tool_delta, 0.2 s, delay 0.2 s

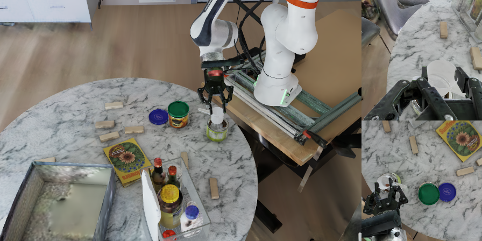R 140 884 874, 10 58 -81, -99 0 -12, 47. Camera 1018, 0 73 68, 100 0 0

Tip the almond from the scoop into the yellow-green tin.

R495492498497496503460
